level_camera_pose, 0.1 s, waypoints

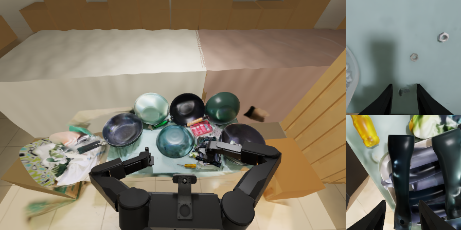R 244 1081 489, 0 100 0, 34 0 94, 42. L -197 1159 469, 0 100 1, 100 0 8, 31. Camera 1171, -1 77 64, 100 1 0
R561770372500600500534500594042 L451790367500600501600500508031

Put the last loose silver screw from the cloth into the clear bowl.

R561770372500600500535500594042 L451790367500600501600500508032
